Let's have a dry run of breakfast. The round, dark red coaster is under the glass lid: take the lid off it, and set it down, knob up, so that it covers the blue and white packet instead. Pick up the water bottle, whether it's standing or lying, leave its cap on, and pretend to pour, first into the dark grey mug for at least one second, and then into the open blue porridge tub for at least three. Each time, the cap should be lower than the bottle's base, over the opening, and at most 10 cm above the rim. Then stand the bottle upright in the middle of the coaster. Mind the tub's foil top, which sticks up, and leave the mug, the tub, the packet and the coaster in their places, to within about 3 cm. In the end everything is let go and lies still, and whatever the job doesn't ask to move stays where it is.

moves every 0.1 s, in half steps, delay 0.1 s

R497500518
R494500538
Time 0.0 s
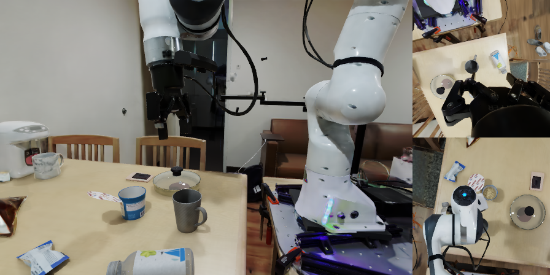C513 R480530374513599490459496409089e584423387

R491502567502500502500
R489504591
R487508603504498504500
R485510605504498506500
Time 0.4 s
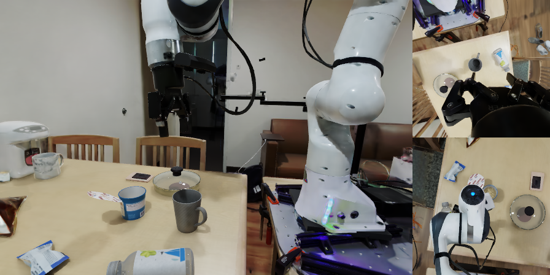C513 R479530384512599490458496409089e584423388

R483514603504496506500
R483516601504496506500
R483518601504496506500
R483520601506496506500
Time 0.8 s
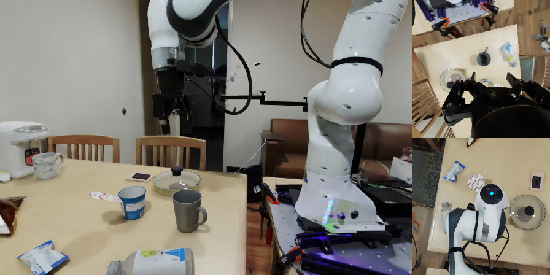C513 R477532398510599491458496409089e582423390

R483522601506496504500
R483524599506496504500
R481526599504496504500
R477528601504496504500
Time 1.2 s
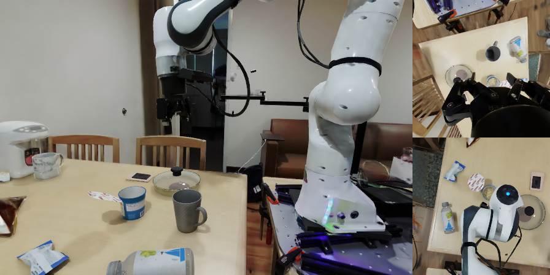C513 R476536412508599493458497409089e579423392

R475530601504496504500
R475530601504496504500
R473534600506496504500
R473536600506496504500
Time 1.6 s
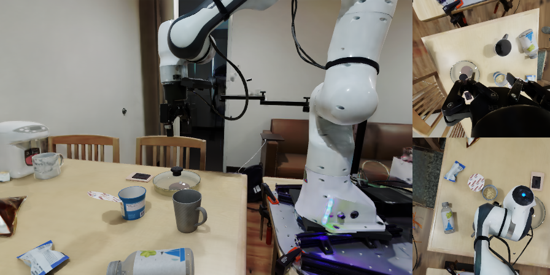C513 R475540425506600494458497409089e574424395

R473540598506496504500
R475544597506496504500
R475548595506496504500
R475552595506496504500
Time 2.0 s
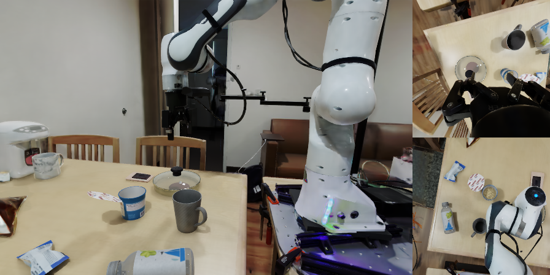C513 R473547437504600496458498409089e567425398

R475558591506496504500
R477562589506496504500
R476568583504496504500
R478572579504496504500
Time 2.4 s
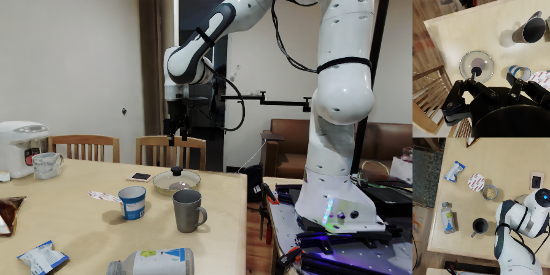C513 R471556449502600498458499409089e560428403

R478572569504496504500
R477566557
R478558547
R478548537
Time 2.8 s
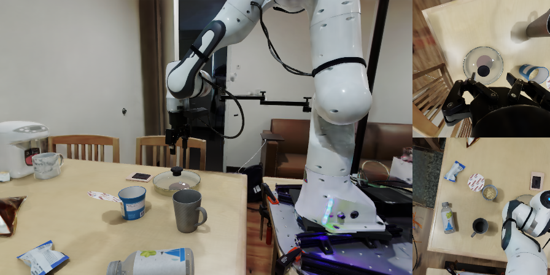C513 R471567456502600500459501409089e552431407

R480538531
R481530527
R483524523
R483518521
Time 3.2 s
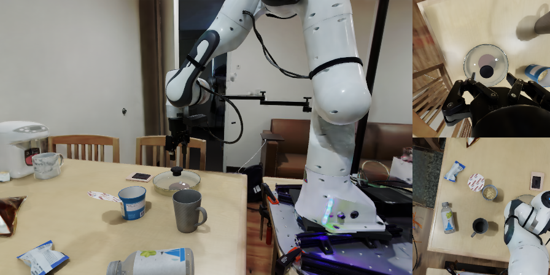C513 R470572459502600500459501409089e548434409

R485516519
R485516519
R485518519
R487516517
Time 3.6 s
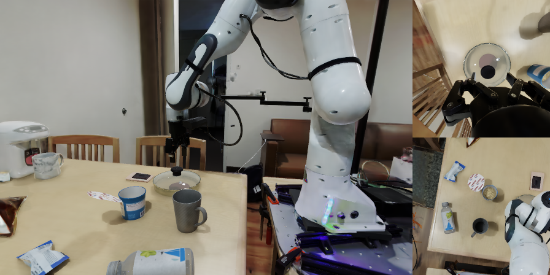C513 R470575460502600500459501409089e546435410

R487510515
R487504513
R487500513
R487498513
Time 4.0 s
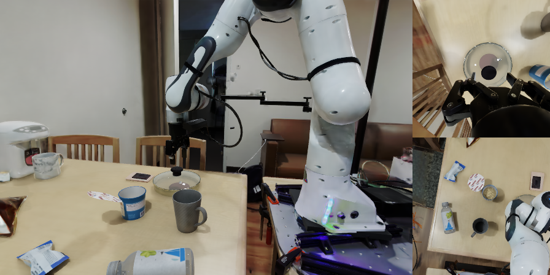C513 R469576460502600500459501409089e545436411

R489500511
R492502508
R496502502
hold
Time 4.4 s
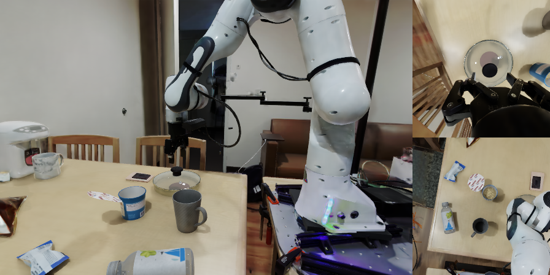C513 R468576462501600500460500408089e544437412

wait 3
R498514498
R498532496
R496548496
R496558496500500502500
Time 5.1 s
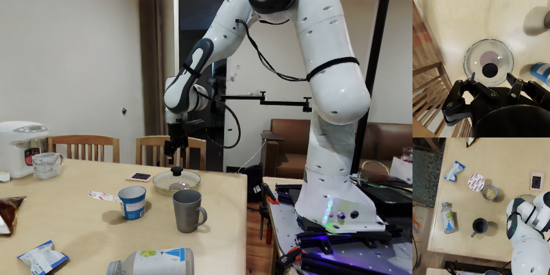C513 R468579462500600500460500408089e542438412

R496554496
R498546498
R498526498
R498512500
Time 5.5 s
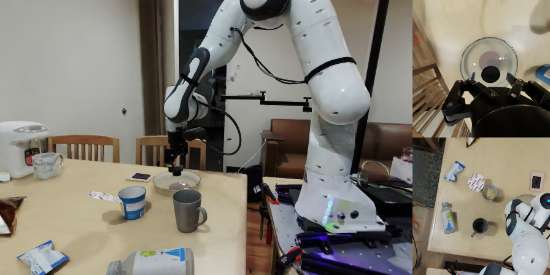C513 R468587461500600500460500408089e539441414

R496502500500500500495
R498498500500500500495
hold
hold
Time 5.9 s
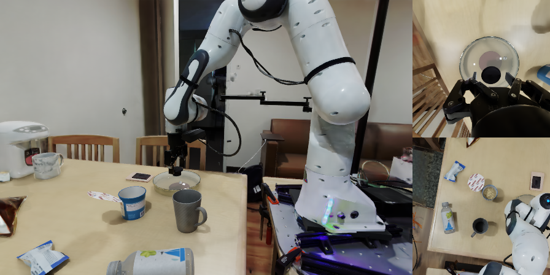C513 R467587461500600500460500408084e538441414

hold
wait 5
R500498500500500500491
R500498500500500500491
R500498500500500500494
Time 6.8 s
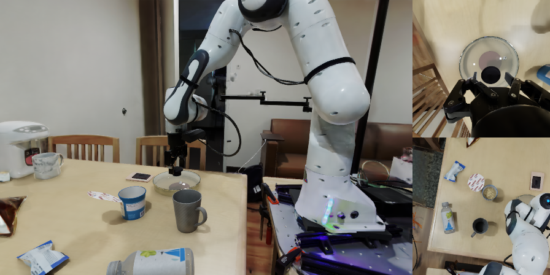C513 R467587461500600500460500408074e538441414

hold
hold
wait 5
R502500500500500500460
R502500500500500500460
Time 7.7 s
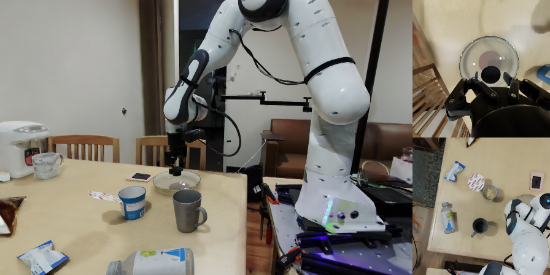C513 R467587461500600500460500408071e538441414

R502500500500500500460
R502500500500500500460
R502500500500500500460
R502500500500500500460
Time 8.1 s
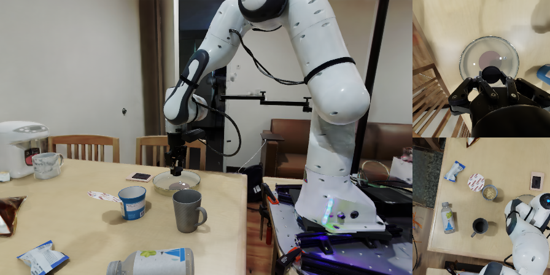C513 R467587461500600500460500408055e538441414

R502500500500500500460
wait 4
R500466496
R498434492
R485396473500498500490
R474362453500496500490
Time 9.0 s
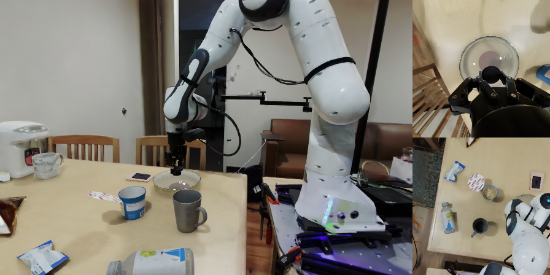C513 R467584461500600500460500408055e540439413

R456352428502492500490
R445358409502492500490
R443384405502492500490
R445408411502494500490
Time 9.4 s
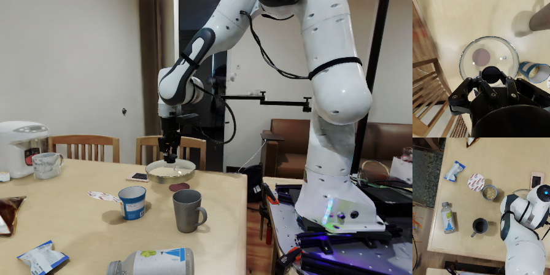C513 R460566450500600499466499406055e547434407

R450426420502496500490
R452436428502496500490
R450440428502496500490
R448440429
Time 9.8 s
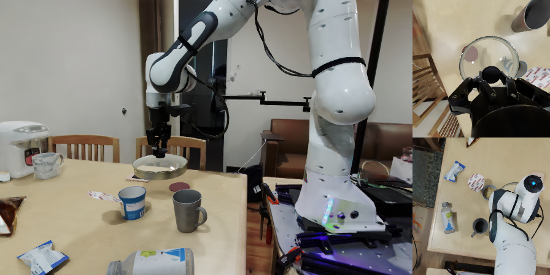C513 R453559438499600499470499405055e549432403

R446440425504498500490
R444440423504498500490
R444442423502496500490
R444444421
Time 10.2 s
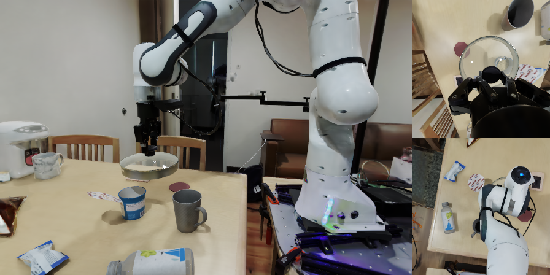C513 R446553426499600499473499404055e549432400

R442448423502498498490
R440450423504498498490
R436456421504498498490
R432462419504498500490
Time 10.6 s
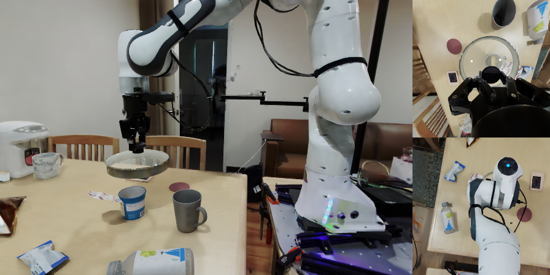C513 R440547414499600499477499403055e548432398

R432466419502498500490
R430470420502498498490
R430472420502498498490
R428472420502498498490
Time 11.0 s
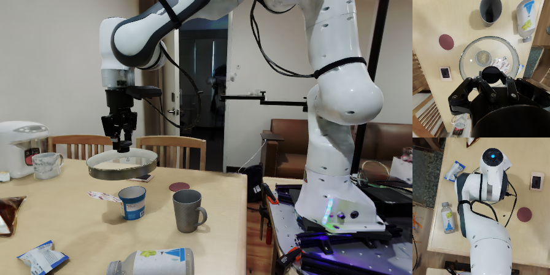C513 R432543402499600499480499402055e544434395

R426476418502496500490
R426478418
R426480416504496500490
R426484416
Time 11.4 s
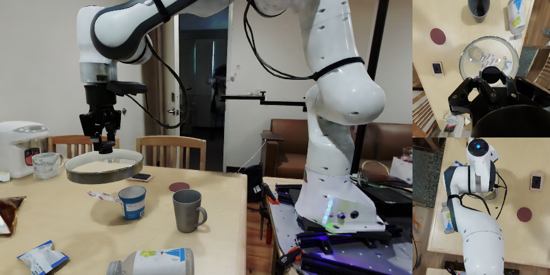C513 R424541391499600499483499401055e539437393

R425486414504496498490
R425488412
R423494412502496500490
R423498412502496500490
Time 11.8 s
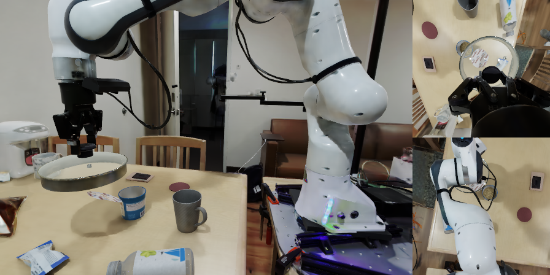C513 R417540378500600499487499401055e532442390

R423502412502496500490
R425512414504496500490
R425520414504494500490
R427528414504494500490
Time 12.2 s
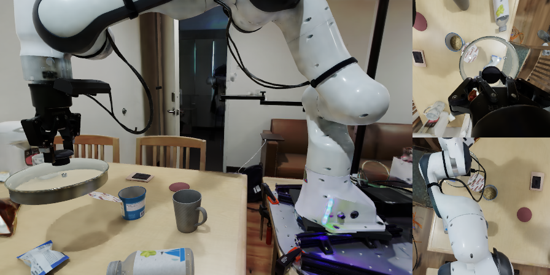C513 R409542367500600499491499400055e525449387

R432542419502494500490
R436554427502494500490
R440562433502492500490
R451574450504492500490
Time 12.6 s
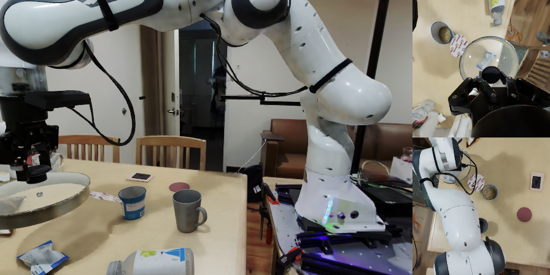C513 R402550357500600499496499400055e518459383

R462582462504490502490
R468582472502490502490
R473556477502492504490
R475546485500492506490
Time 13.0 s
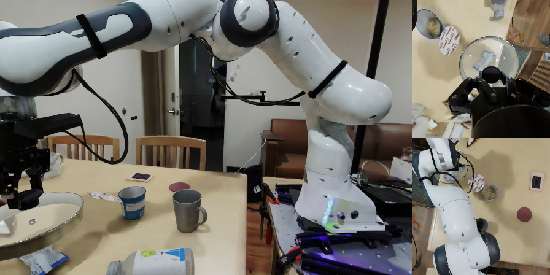C513 R400564354502600500499500400055e513467381

R479538489502492506490
R484534493502492506490
R488532495502494506490
R488526495500494506490
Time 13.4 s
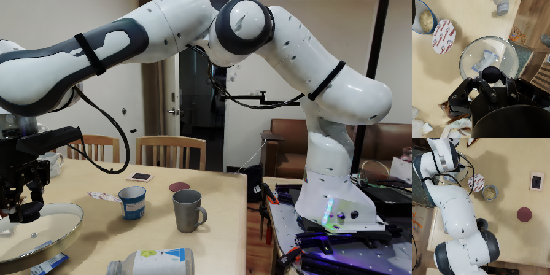C513 R400570354502600500500500400055e511470381

R492522496500496504490
R494518498502496504490
R496516498
R496514498502496504490
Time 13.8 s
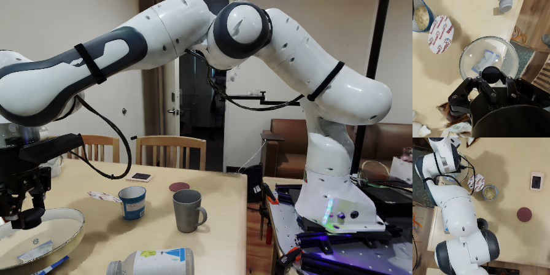C513 R399574355502600500500500400055e510472381

R496516498502496504490
R496514500502496504490
R496510498502496506490
R494504496502496506490
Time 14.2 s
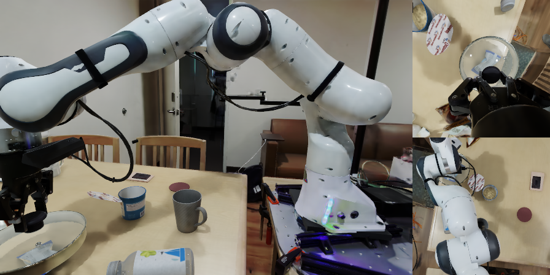C513 R400576356502600500500500400055e510472382

R496500494502496504490
R496496494502496504490
R496496494502496504490
R496496494502496504490
R496496494
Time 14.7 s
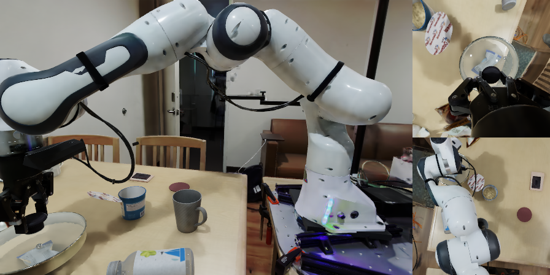C513 R399576356501600499501499400055e510472381

R498496496
R500496496
R502496498
R502496502
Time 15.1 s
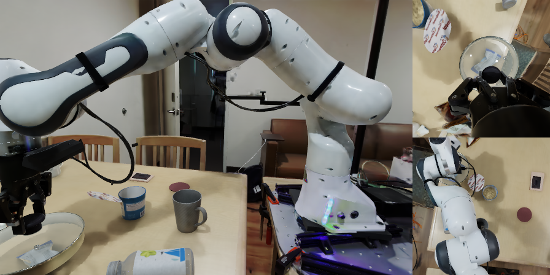C513 R399576355500600500502500400055e510472381

R502496504
R502496504
R502496502
R504496500
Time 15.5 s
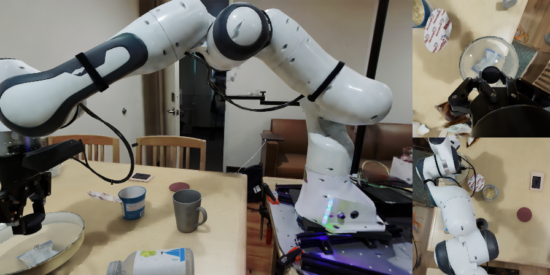C513 R399576355500600501502501400055e510472381

R504498500
hold
hold
hold
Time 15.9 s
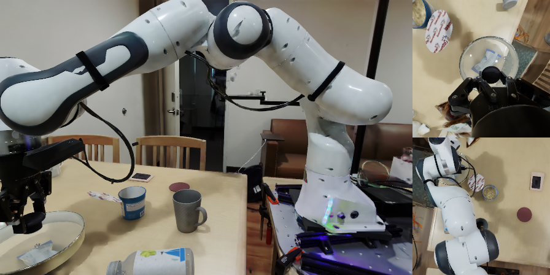C513 R399576355500600501502501400055e511472381

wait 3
R500506500
R500512502
R500514502
R500518504
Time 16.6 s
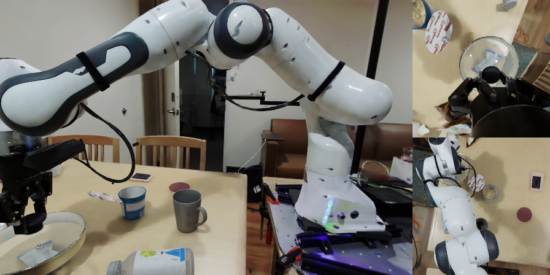C513 R400577355500600501503501400055e511472381

R498520506
R498520506
R496522506
R496524504
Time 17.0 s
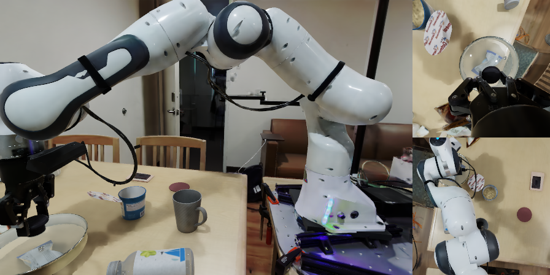C513 R400579356500600501502501400055e511472381

R494522504
R494524504
R494528504
R492526502
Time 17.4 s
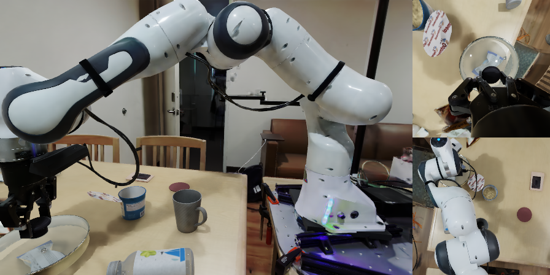C513 R401580356500600501502501400055e510472381

R492530500
R490532501
R488530501
R488532501
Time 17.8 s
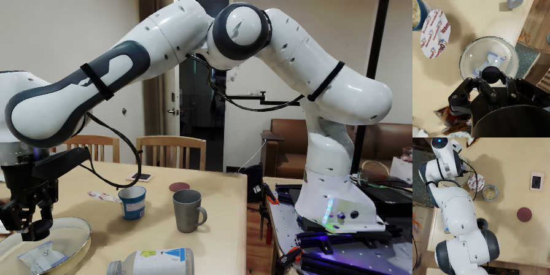C513 R401582357500600501502501400055e510472381

R488532501
R488530499
R488528499
R488528499
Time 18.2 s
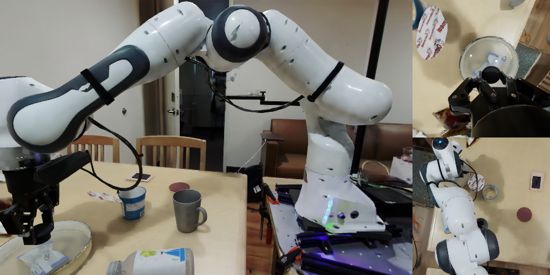C513 R402585357500600501502501400055e510473381

R486526499
R486528499
R486528499
R486528499
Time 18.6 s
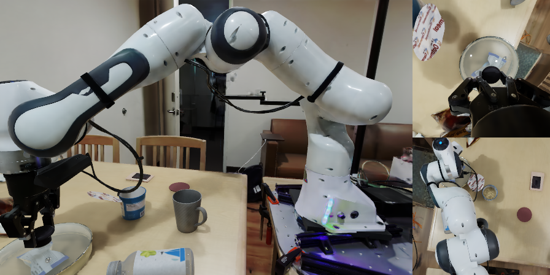C513 R402586357500600501502501400055e509474381

R486526501
R486526501
R488526501
R488526501
R488526501
R488526501
R488526501
R488524501
R500500500
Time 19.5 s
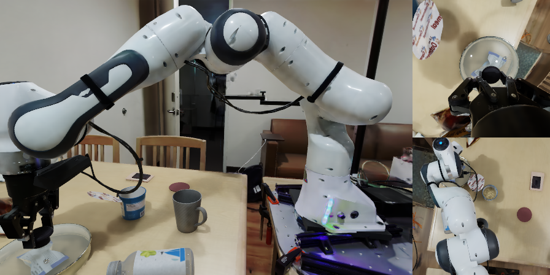C513 R401587357500600500502500400055e509475381

R500500500
hold
hold
R502500500500500500534
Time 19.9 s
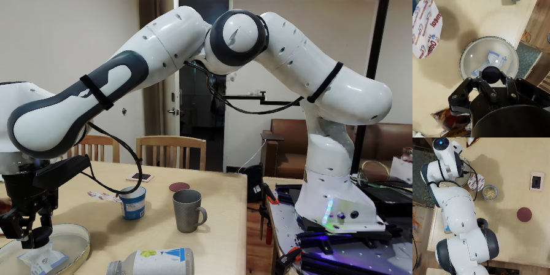C513 R400587357499600500502500400055e509475381

R502500500500500500534
R502500500500500500534
R502498500500500500525
R502496500500500500515
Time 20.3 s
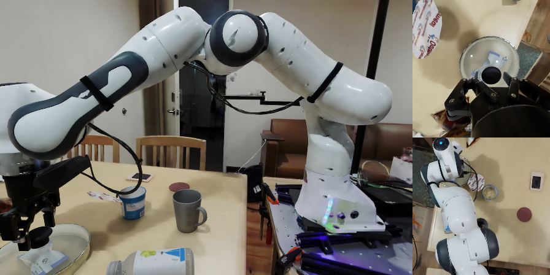C513 R401587357500600501502501400084e509475381

R500494498500500500505
R500494498
R502496498
R502496498
R502496498
R502496498
R502496498
R502496498
R504478500
R508462500
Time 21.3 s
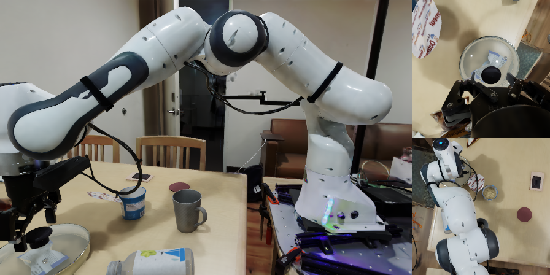C513 R400587356499600501503501400089e509475381

R524442497500500494500
R542428494501498486500
R570430490501496478500
R585438488501496474500
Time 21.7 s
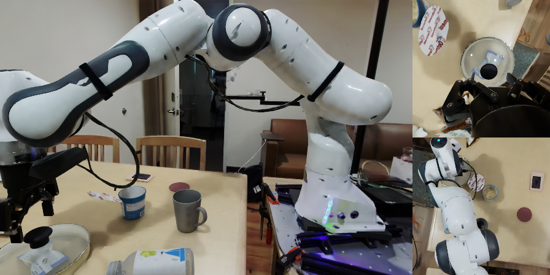C513 R402578355502600501503501400089e511471381

R599454485501496472500
R607468484501494472500
R613482484501496472500
R617488482499496472500
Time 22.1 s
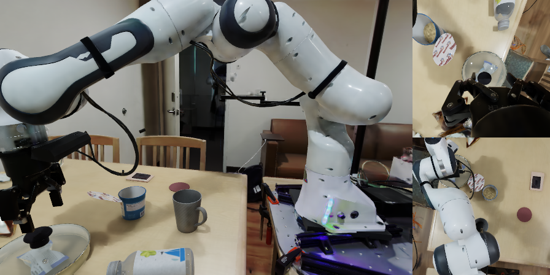C513 R413572353513599503506502400089e514466381

R619494482499496472500
R621496482499496474500
R621500482499496474500
R621502482499496474500
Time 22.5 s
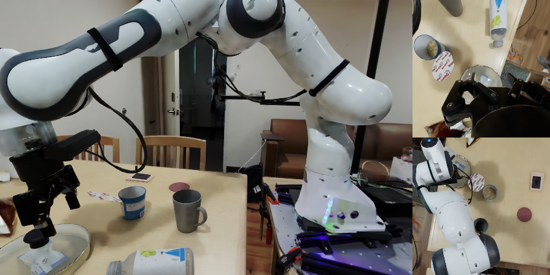C513 R426573350524597504509502400089e516461380

R619506482499498474500
R617508482499498476500
R615514484501498476500
R615516484501498474500
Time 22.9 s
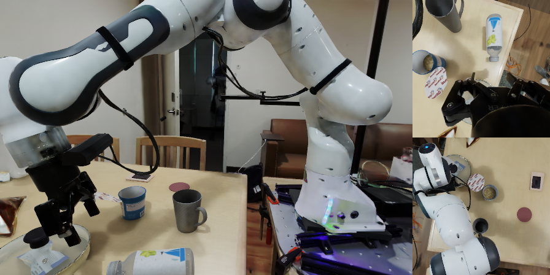C513 R440576347533594506511502401089e518458380

R607520486501498474500
R595518487499498476500
R582516490499500480500
R560508493499500484500
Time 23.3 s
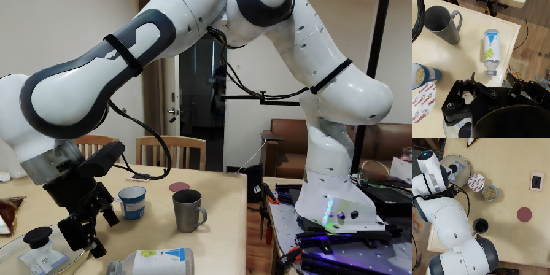C513 R452580346543590508514502401089e519458379

R552506493499500486500
R546506494497500488500
R544510492497502488500
R542510494497502488500
